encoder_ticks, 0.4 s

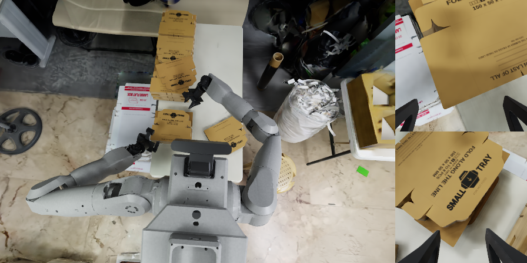R joints -58 -19 78 64 -15 0 76, 574 95 175, -40 53 -75, 82 58 -3, 48. L joints -34 74 -17 -127 62 20 -22, 341 298 126, 57 -23 -79, -39 -92 -1, 90. Camera -5 6 1470, 30 1 -95, 8 -100 1
1384,1827,2932,2782,1882,2045,2913,48,1665,2894,1851,608,2758,2276,1796,90

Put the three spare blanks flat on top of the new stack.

1435,1807,2844,2742,1802,1984,2904,36,1616,2952,1889,586,2790,2224,1793,90
